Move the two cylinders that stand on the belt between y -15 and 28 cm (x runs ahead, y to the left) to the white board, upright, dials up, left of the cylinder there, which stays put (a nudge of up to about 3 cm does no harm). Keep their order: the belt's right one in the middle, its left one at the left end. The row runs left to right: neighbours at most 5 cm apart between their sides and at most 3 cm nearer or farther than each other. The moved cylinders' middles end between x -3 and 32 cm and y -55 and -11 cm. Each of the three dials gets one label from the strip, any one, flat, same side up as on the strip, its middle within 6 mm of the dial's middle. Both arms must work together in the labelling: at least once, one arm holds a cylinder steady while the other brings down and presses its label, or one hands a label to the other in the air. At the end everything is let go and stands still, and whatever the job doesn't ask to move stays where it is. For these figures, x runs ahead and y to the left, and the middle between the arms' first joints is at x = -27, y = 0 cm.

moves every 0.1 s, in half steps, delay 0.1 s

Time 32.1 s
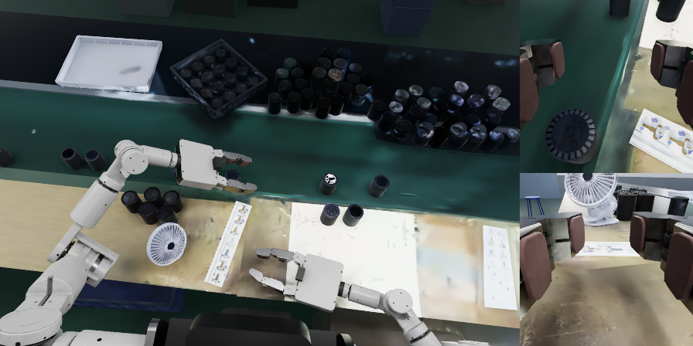C561 R491795327407510536536502593056e635764219 L486782407581556515515504401102e364740320

R388516508502512508500 L416522534500500493500
R399512505500510507500 L432518528499498494500
R421510506499510504500 L465510512
R434506503499508504500 L489502505
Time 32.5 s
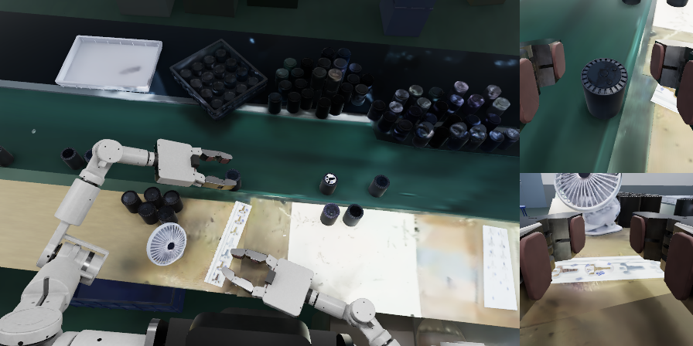C561 R470798329410506544544503590052e618770217 L472787411583554514515503401099e359739318

R464504499
R488500499500502500507
hold
hold
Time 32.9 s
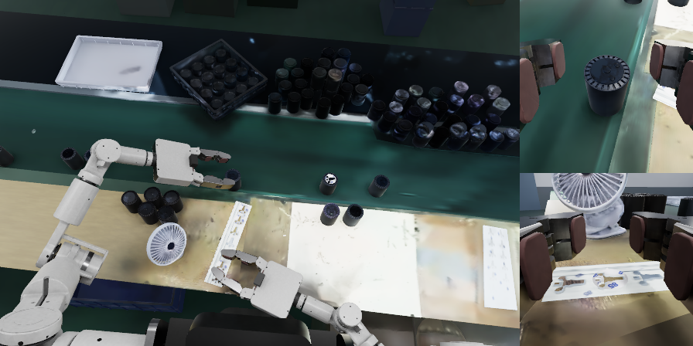C561 R466799329411506546546503589051e613772216 L472787411583554514515503401102e358739318

R500500500499500502506
hold
hold
hold
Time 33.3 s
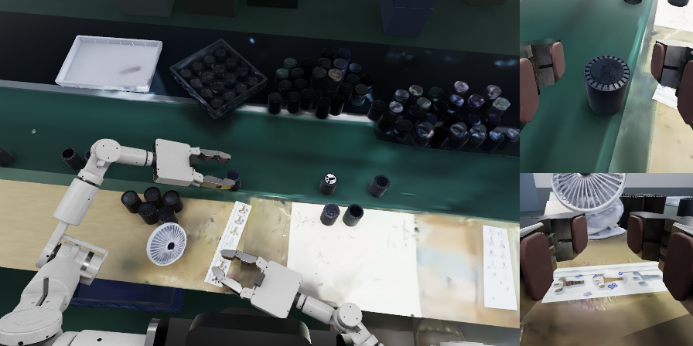C561 R466799329411506546546504589055e613772216 L472787411583554514515503401099e358739318

hold
hold
hold
R500500500500500500505
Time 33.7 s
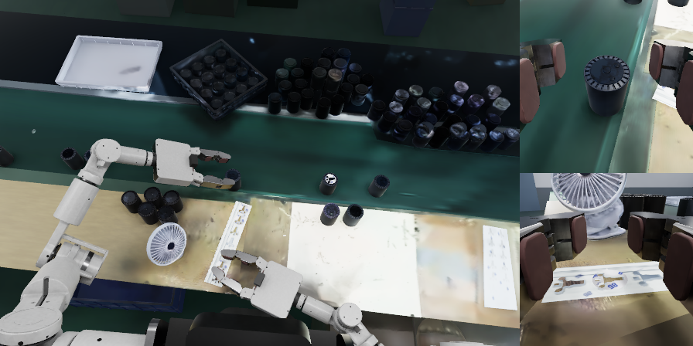C561 R466799329411506546546504589058e613772216 L472787411583554514515503401102e358739318

hold
hold
R500500500500500500507
hold
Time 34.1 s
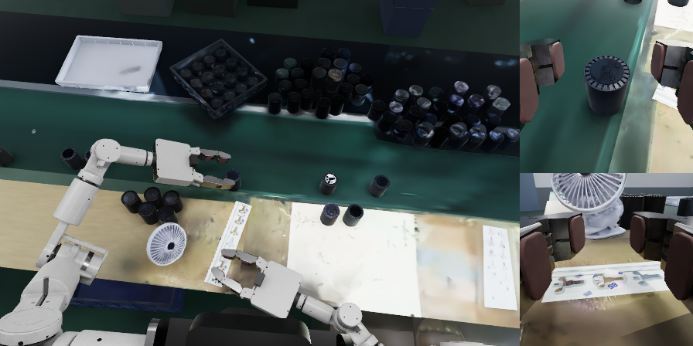C561 R466799329411506546546504589056e613772216 L472787411583554514515503401100e358739318

hold
R500500500500500500505
hold
hold
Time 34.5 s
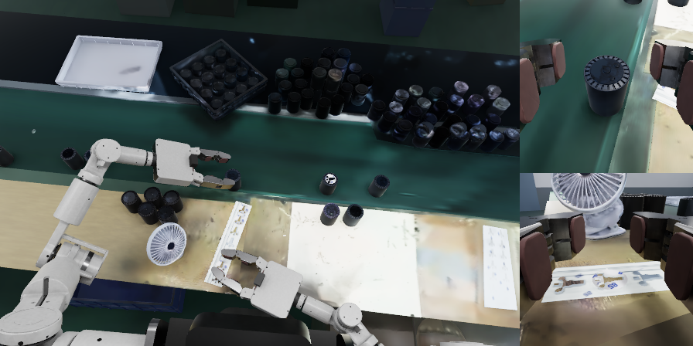C561 R466799329411506546546504589051e613772216 L472787411583554514515503401100e358739318

hold
R500500500500500500505
hold
hold
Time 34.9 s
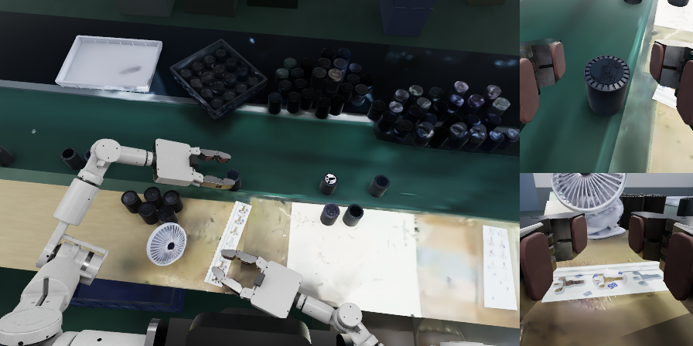C561 R466799329411506546546504589051e613772216 L472787411583554514515503401102e358739318

R500500500500500500507
hold
hold
R500500500500500500507
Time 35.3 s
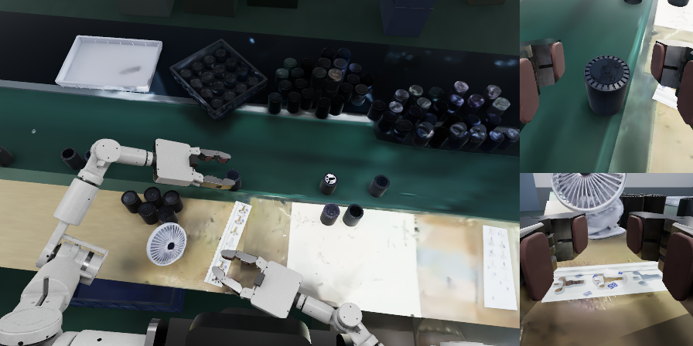C561 R466799329411506546546504589057e613772216 L472787411583554514515503401099e358739318

hold
hold
hold
hold
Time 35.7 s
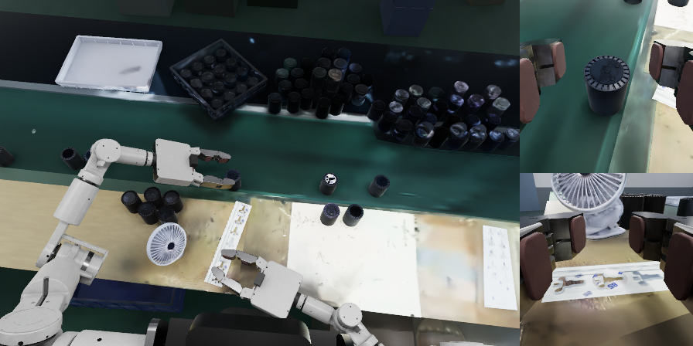C561 R466799329411506546546504589057e613772216 L472787411583554514515503401102e358739318

hold
hold
R500500500500500500506
hold
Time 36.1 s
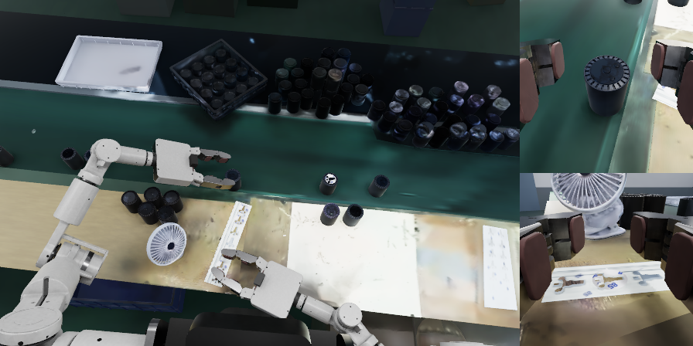C561 R466799329411506546546504589055e613772216 L472787411583554514515503401100e358739318

hold
R500500500500500500507
L503530502
L507562505
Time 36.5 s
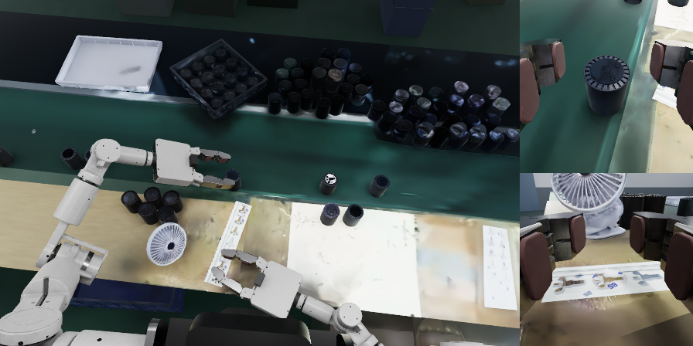C561 R466799329411506546546504589051e613772216 L472788412583553515515504401099e359739318

R500500500501500498505 L509574504
L511576502
L508562503
L506550502
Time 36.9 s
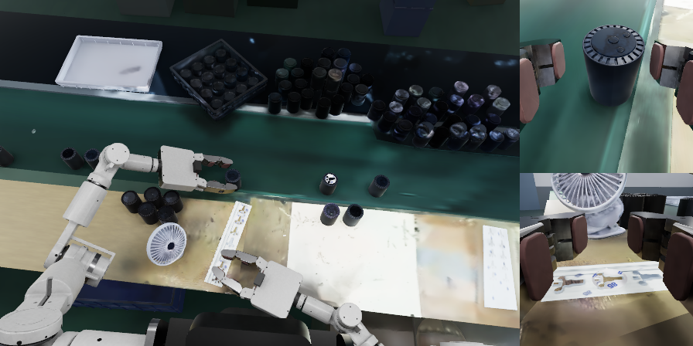C561 R466799329411506546546503589053e613772216 L474803413583553514515503401102e363742318

R500500500500500500505 L503526499
L501506498
hold
R500500500500500500506
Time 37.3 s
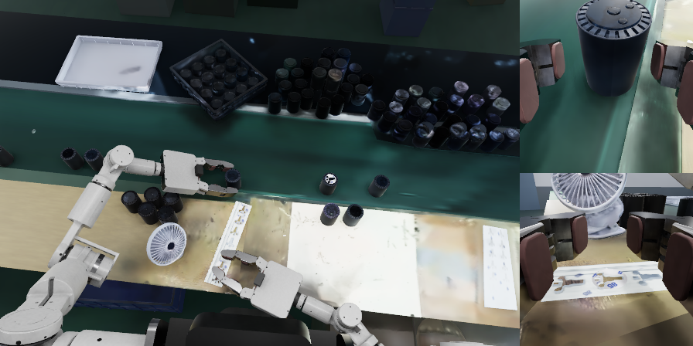C561 R466799329411506546546503589057e613772216 L474807413583554514515503401099e365742318

hold
hold
hold
R500500500500500500505
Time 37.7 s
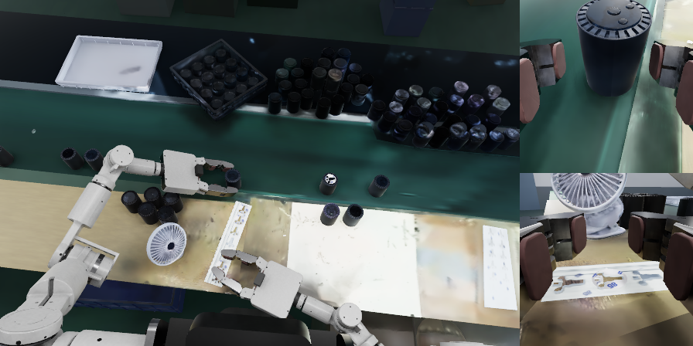C561 R466799329411506546546503589058e613772216 L474807413583554514515503401101e365742318

hold
hold
R500500500500500500506
hold
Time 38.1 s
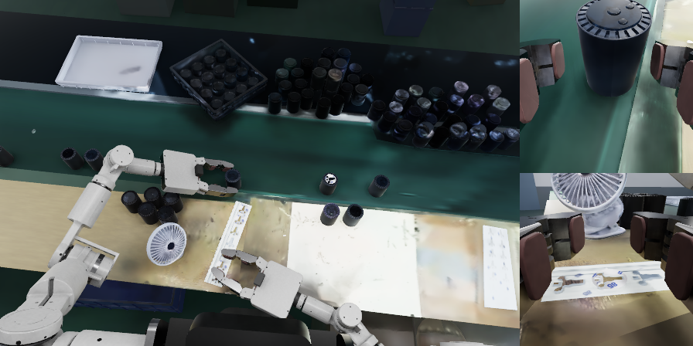C561 R466799329411506546546503589056e613772216 L474807413583554514515503401101e365742318

hold
hold
R500500500500500500505
hold
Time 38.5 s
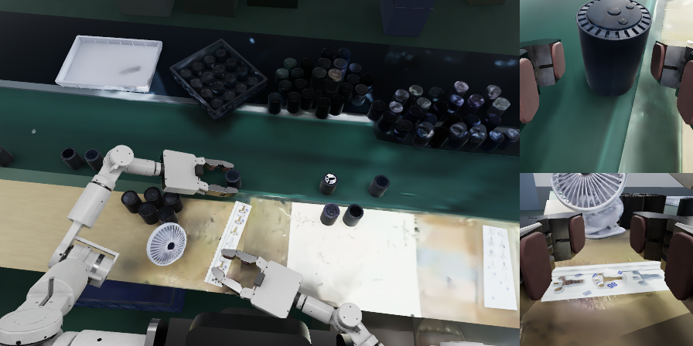C561 R466799329411506546546503589054e613772216 L474807413583554514515503401099e365742318

hold
R500500500500500500506
hold
hold
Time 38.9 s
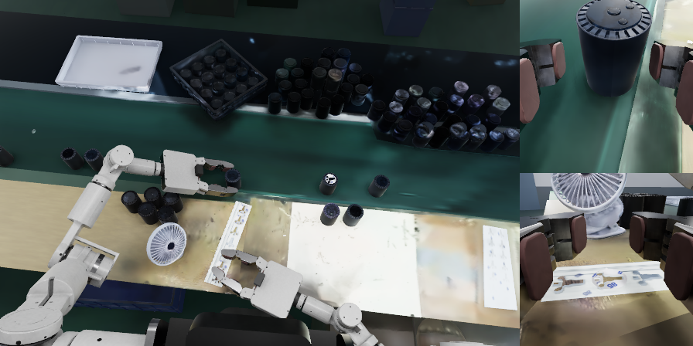C561 R466799329411506546546503589051e613772216 L474807413583554514515503401102e365742318

R502500501500500500507
hold
hold
R500500500500500500505
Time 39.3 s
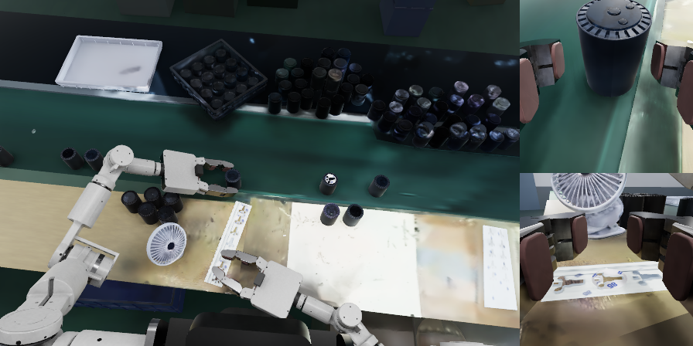C561 R466799329411506546546503589057e613772216 L474807413583554514515503401099e365742318

hold
hold
hold
R500500500500500500505
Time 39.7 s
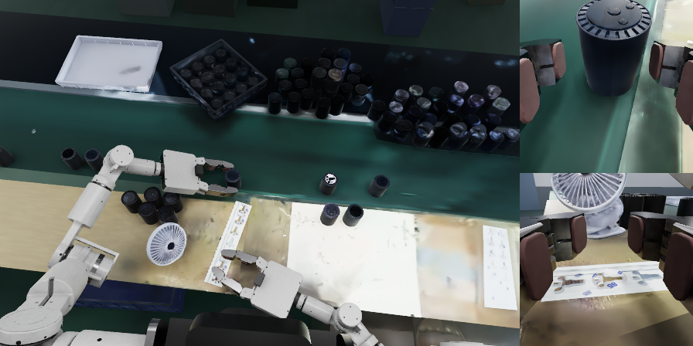C561 R466799329411506546546503589057e613772216 L474807413583554514515503401102e365742318

hold
hold
R500500500500500500507
hold
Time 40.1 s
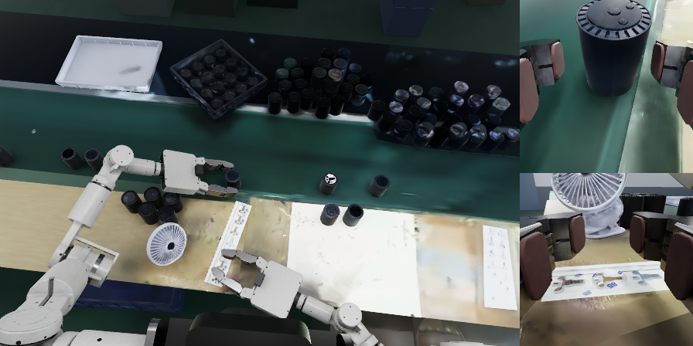C561 R466799329411506546546503589057e613772216 L474807413583554514515503401101e365742318

hold
R500500500500500500505
hold
hold
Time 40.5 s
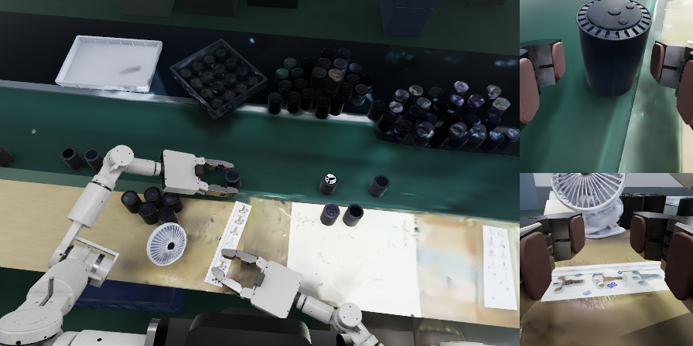C561 R466799329411506546546503589053e613772216 L474807413583554514515503401099e365742318

hold
R500500500500500500506
hold
L499500502500500500460
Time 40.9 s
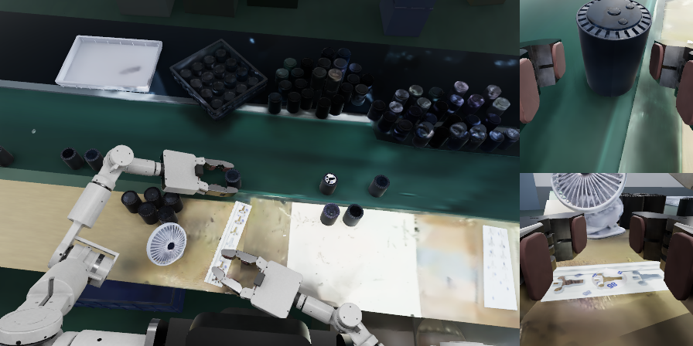C561 R466799329411506546546503589051e613772216 L474807413583554514515503401102e365742318

R500500500500500500507 L500500500500500500460
L500500500501500498460
L500500500501500498460
R500500500500500500505 L500502500500500500468
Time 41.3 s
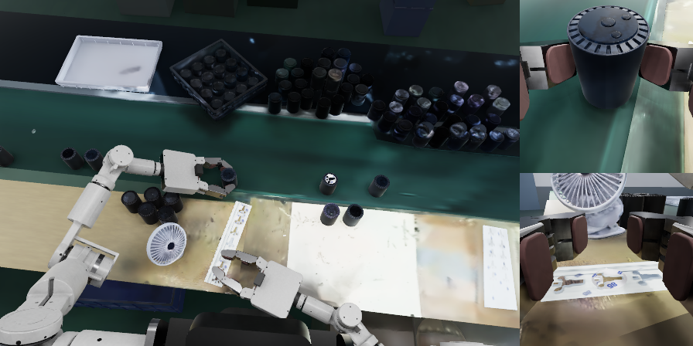C561 R466799329411506546546503589057e613772216 L474806413583553515515504401037e365742318

L500500500500500500475
L500500500500500500475
L500500500500500500475
R500500500500500500506
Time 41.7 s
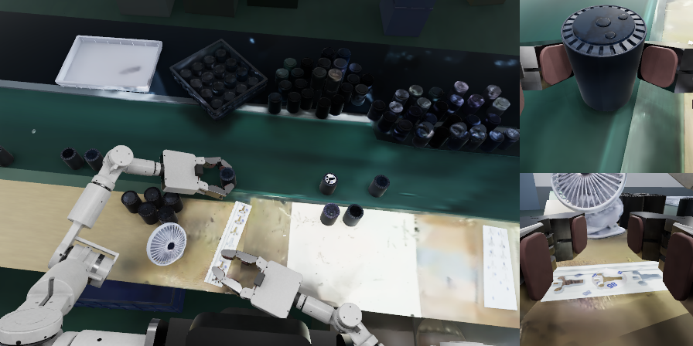C561 R466799329411506546546503589058e613772216 L474807413583553515515504401037e365742318

hold
hold
R500500500500500500507
hold
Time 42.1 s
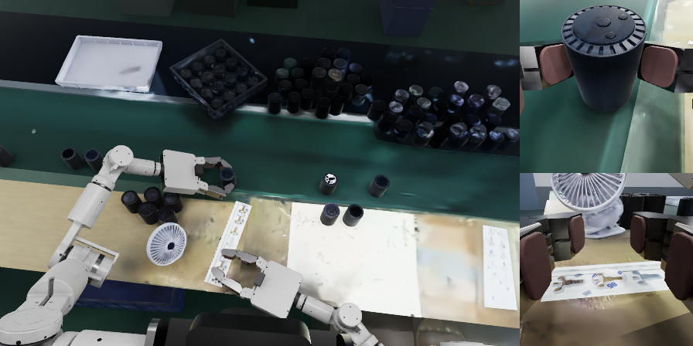C561 R466799329411506546546503589056e613772216 L474807413583553515515504401037e365742318

hold
R500500500500500500505
hold
hold
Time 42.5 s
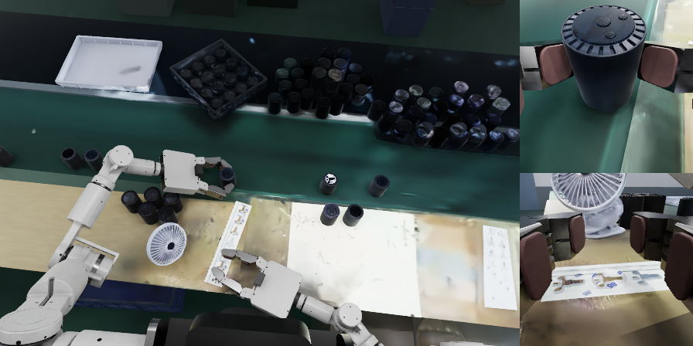C561 R466799329411506546546503589052e613772216 L474807413583553515515504401037e365742318

hold
R500500500500500500506
hold
hold
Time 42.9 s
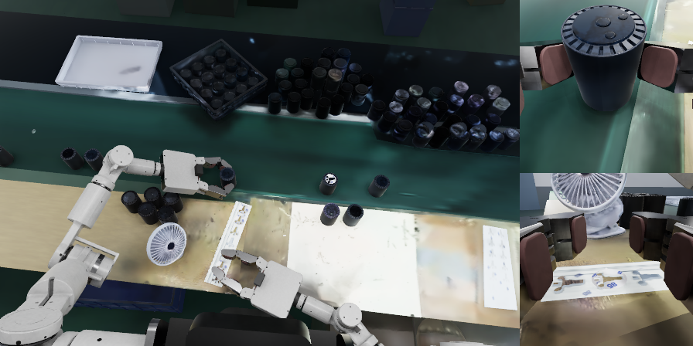C561 R466799329411506546546503589051e613772216 L474807413583553515515504401037e365742318

R500500500500500500507
hold
hold
hold
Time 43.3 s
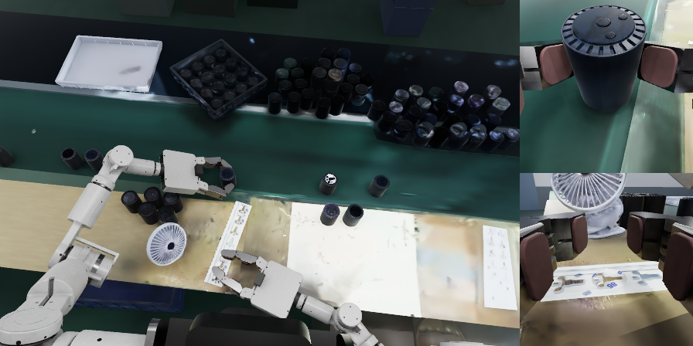C561 R466799329411506546546503589056e613772216 L474807413583553515515504401037e365742318

hold
hold
hold
R500500500500500500505
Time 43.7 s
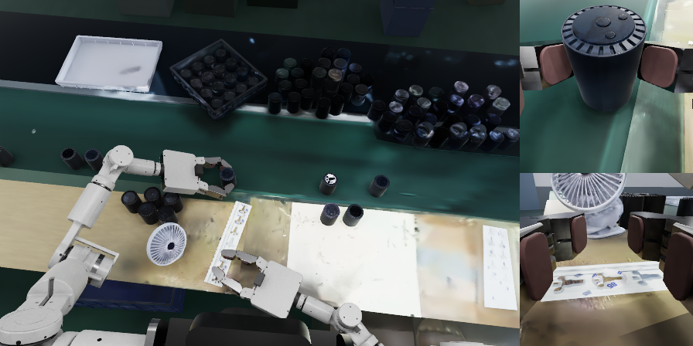C561 R466799329411506546546503589058e613772216 L474807413583553515515504401037e365742318

hold
hold
R500500500500500500507
hold
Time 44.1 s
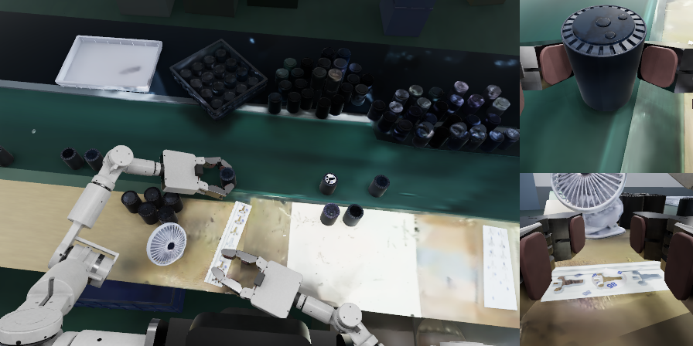C561 R466799329411506546546503589056e613772216 L474807413583553515515504401037e365742318

hold
R500500500500500500506
hold
hold
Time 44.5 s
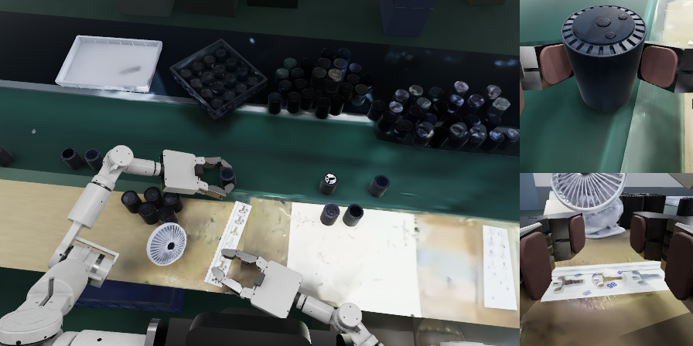C561 R466799329411506546546503589052e613772216 L474807413583553515515504401037e365742318

hold
hold
hold
hold
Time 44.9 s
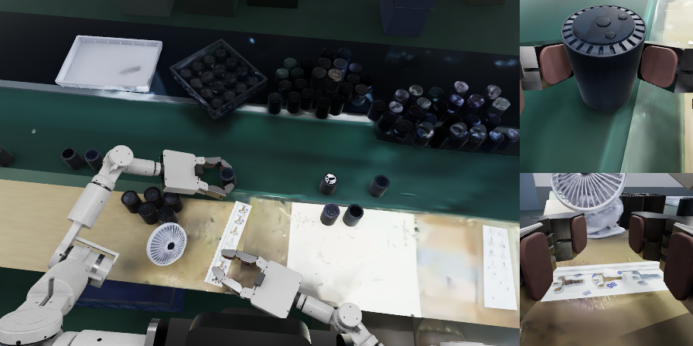C561 R466799329411506546546503589051e613772216 L474807413583553515515504401037e365742318

R500500500500500500506
hold
hold
R500500500500500500505
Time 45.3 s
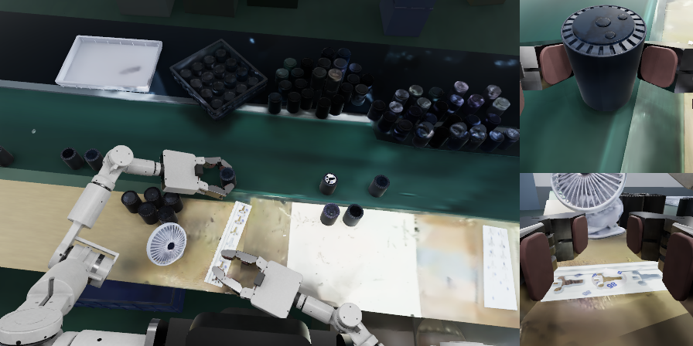C561 R466799329411506546546503589056e613772216 L474807413583553515515504401037e365742318

hold
hold
hold
R500500500500500500506
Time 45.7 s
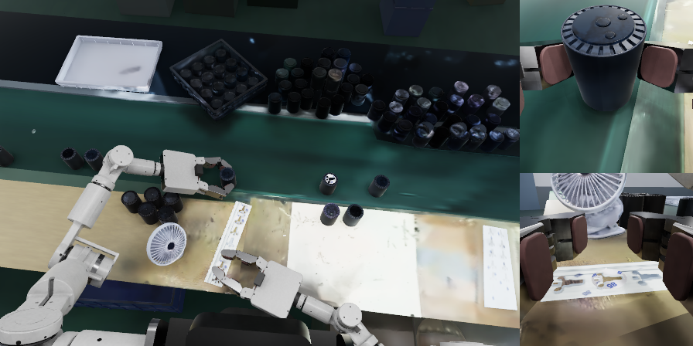C561 R466799329411506546546503589057e613772216 L474807413583553515515504401037e365742318

hold
hold
R500500500500500500507
hold
